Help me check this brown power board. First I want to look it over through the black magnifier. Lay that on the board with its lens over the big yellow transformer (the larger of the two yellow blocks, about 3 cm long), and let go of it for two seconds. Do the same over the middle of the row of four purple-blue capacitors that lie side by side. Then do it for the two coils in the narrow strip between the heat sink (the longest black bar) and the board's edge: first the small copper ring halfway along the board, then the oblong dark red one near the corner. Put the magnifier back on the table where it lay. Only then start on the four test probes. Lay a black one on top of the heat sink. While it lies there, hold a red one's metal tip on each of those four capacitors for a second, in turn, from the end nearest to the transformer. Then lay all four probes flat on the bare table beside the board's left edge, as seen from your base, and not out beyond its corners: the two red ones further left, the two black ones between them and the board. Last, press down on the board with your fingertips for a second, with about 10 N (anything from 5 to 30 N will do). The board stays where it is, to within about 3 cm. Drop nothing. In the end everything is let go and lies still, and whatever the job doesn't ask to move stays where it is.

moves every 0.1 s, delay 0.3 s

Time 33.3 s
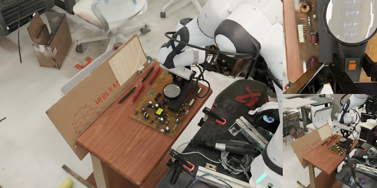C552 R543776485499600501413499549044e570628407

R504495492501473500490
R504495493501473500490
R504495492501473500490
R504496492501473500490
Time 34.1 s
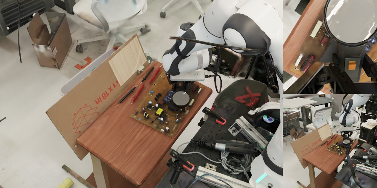C552 R543776477500600499400500496044e574624407

R503509504501495499490
R503511506501497499490
R503512507
R503513507
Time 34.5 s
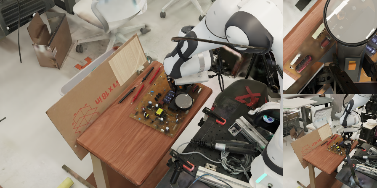C552 R544777474499600499402499482044e576624408

R502514507
R501515508
R501512508
R500510509
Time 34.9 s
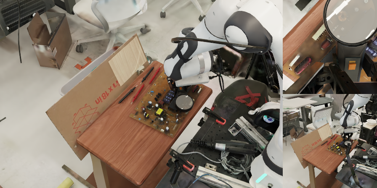C552 R544779474499600499402499481044e575624409

R500507509
R499506509
R499505509
R499505509
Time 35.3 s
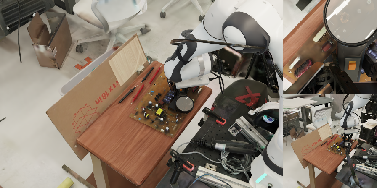C552 R544781473500600499402499480044e575626409

R499505509
R499505508
R499503505
R499502502
hold
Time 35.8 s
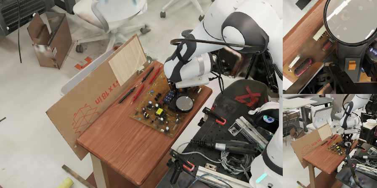C552 R544782475499600500402499481044e574626410

hold
hold
hold
hold
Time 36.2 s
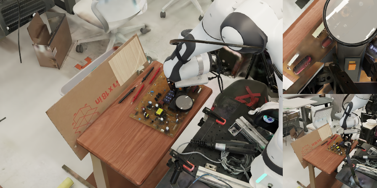C552 R544782476499600500402499480044e574627411

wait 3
R501501499
R501501499
R501501499500500499527
R501501499500500499527
R501501499500500499527
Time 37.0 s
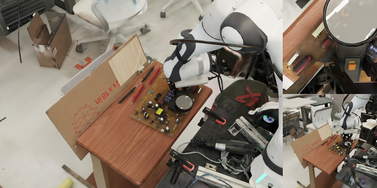C552 R544782476500600500402500480044e574627411

R500500500500501500519
R499497501500501500509
R498495501
R498495501
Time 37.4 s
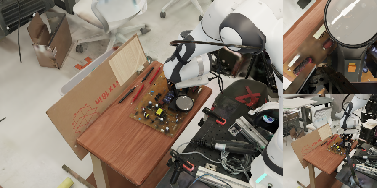C552 R545783475501600500402501479066e574628411

R499496500
R500496499
R501497498
R501497498
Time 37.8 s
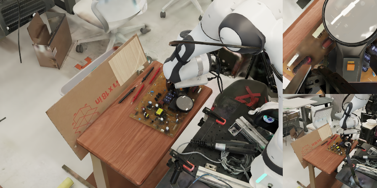C552 R544783476500600500402500480071e573628411

R501497497
R501498497
R501498497
R501498497
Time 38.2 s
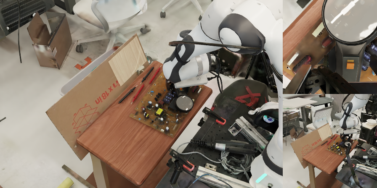C552 R544783476501600500402501480071e573628411

R501499498
R501499498
R502500498
R502500498
hold
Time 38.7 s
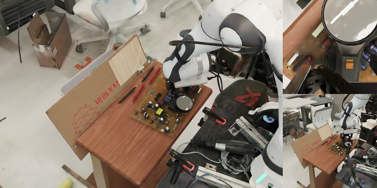C552 R544782476501600500402500480071e573627411

hold
hold
hold
hold
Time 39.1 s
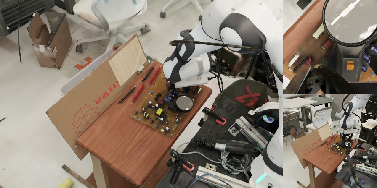C552 R544782476501600500402501480071e573627411

hold
hold
hold
hold
hold
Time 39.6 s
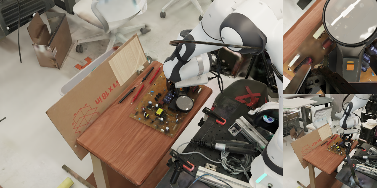C552 R544782475501600499402501480071e574627411

hold
hold
hold
hold
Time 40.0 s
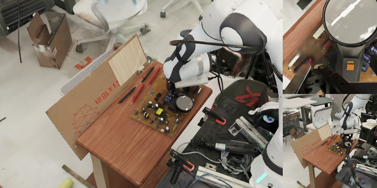C552 R544782475501600499402501480071e574627411

R500500501500499501460
R500500501500499501460
R500500501500499501460
R499500501500499501460
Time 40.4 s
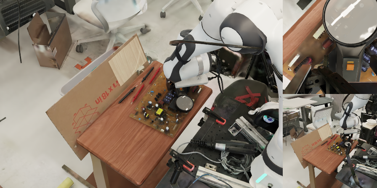C552 R544782475501600499402501480069e574627411

R499500501500499501460
R498500500500500501460
R498500500501500500460
R498500500501500500460
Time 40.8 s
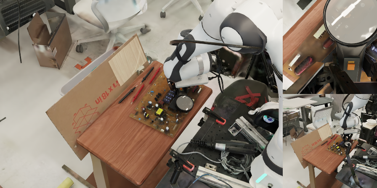C552 R545782476501600499402500480044e574627411

hold
hold
hold
hold
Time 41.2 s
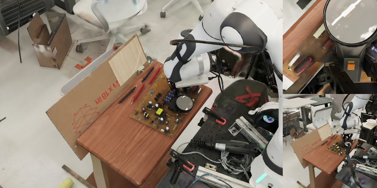C552 R544782476500600500402500480044e574627411

R499493500
R499486500
R502478505500495500490
R506471510499491500490
R511475517499484499490
R514482521498479498490
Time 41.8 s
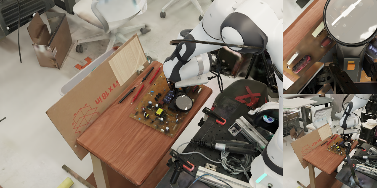C552 R543781476500600501402500479044e574626410

R516490525497475498490
R515496529497473498490
R513499531497473498490
R511501532497473498490
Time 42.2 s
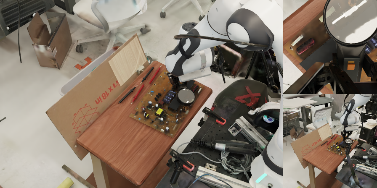C552 R545775481499600503407500464044e578624410

R510503533497473498490
R509506532497473498490
R506507525497480498490
R504514518497487498490
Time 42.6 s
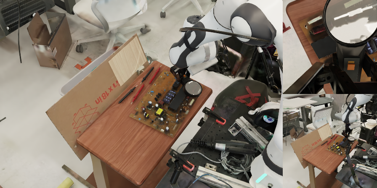C552 R549773489498600503420500440044e581624414

R502518512497491497490
R501520509497493497490
R501518508497495498490
R501517508497497498490
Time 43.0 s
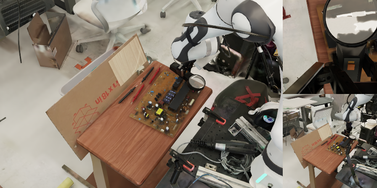C552 R551773495498600503433501426044e583626418

R502516509498498498490
R502515508
R501515508
R501515508
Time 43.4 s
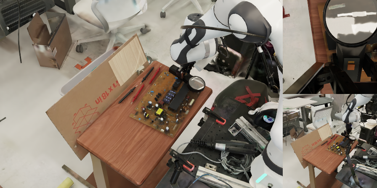C552 R551777495499600501436500423044e582628420

R501513508
R501511509
R501508509
R501507509
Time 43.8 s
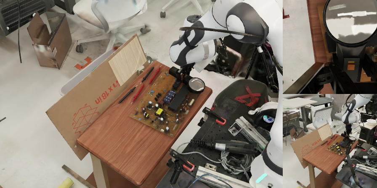C552 R551780495500600501436500423044e581630421

R501507509
R501507509
R502506508
R501505505
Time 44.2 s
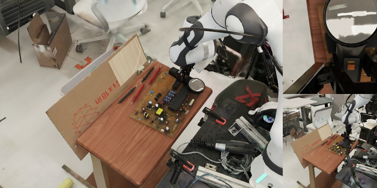C552 R551780495500600500436500423044e581631421

R501503502
hold
R500499498
R500499498
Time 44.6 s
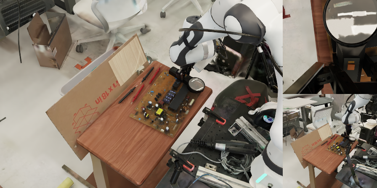C552 R551782497500600501437501423044e581632423

R500499498
R500499498
R500499498
R500499498
R500499498
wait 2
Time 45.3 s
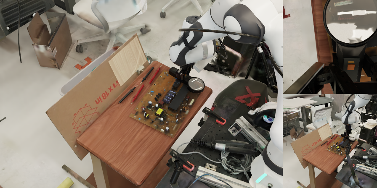C552 R551782497500600501437501422044e581633423

R500499499500501500527
R500499499500501500527
R500499499500501500527
R500499499500501500519
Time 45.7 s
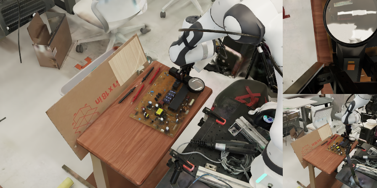C552 R551782497500600500437500422044e581633423

R501499499500501500509
hold
hold
hold
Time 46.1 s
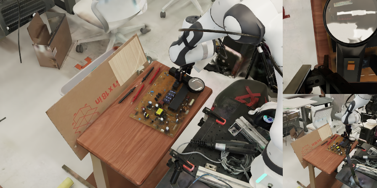C552 R551782497500600500437500422070e581633423

hold
hold
hold
hold
hold
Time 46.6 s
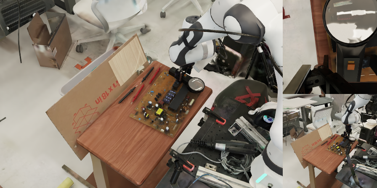C552 R551782497500600500437500423071e581633423

hold
hold
hold
hold
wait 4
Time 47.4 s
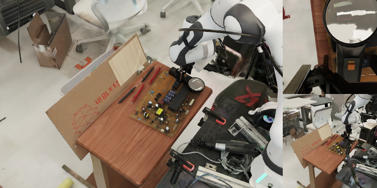C552 R551782497500600500436500423071e581632423

hold
hold
hold
hold
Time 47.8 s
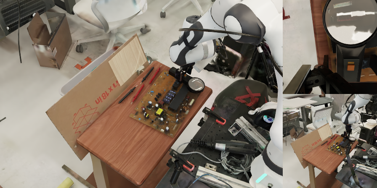C552 R551782497500600500436500423071e581632423

R499500500500499500460
R499500500500500500460
R499500500500500500460
R500500501500500500460
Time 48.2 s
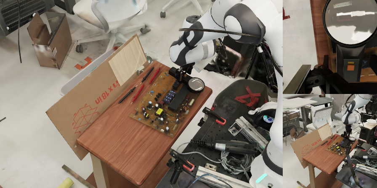C552 R551782497500600500436500423069e581632423

R500500501500500500460
R500500501500500500460
R500500501500500500460
R500500501500500500460
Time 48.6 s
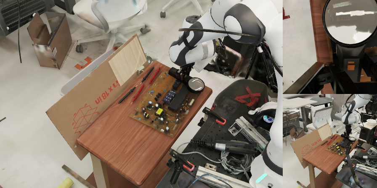C552 R551782497501600500437500423044e581632423

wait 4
R499493500
R499485500
R490474493500495501490
R480465486500490501490
R471471477500485500490
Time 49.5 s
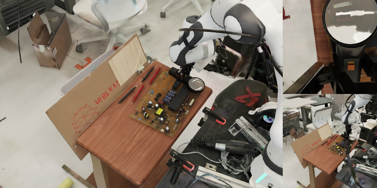C552 R551782497501600500436500423044e581632423

R466480470500481500490
R466490468499480499490
R466496468499479499490
R467498471500479499490
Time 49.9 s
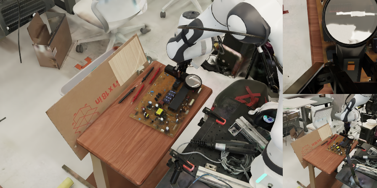C552 R544774494499600500443500418044e581628419

R468498474500479499490
R467498474500479500490
R466497474500479500490
R467497476501479500490
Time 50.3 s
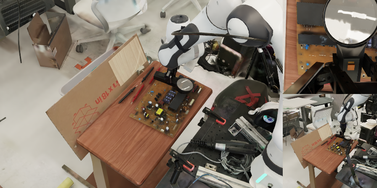C552 R533773485500600499459499409044e579627415

R465496476501479500490
R463496477501478500490
R463496479501479500490
R462497479501479500490
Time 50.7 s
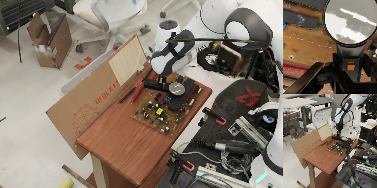C552 R522773476500600499477499403044e576627412

R461498479501479500490
R462499480500479500490
R460501480500479499490
R459502481501479499490
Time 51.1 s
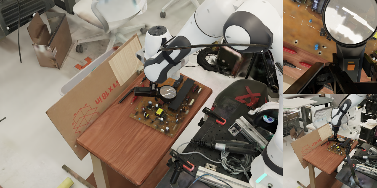C552 R511773467500600500497500400044e574627410

R458504483501479499490
R457506482501479500490
R456506481500479500490
R458506482500480500490
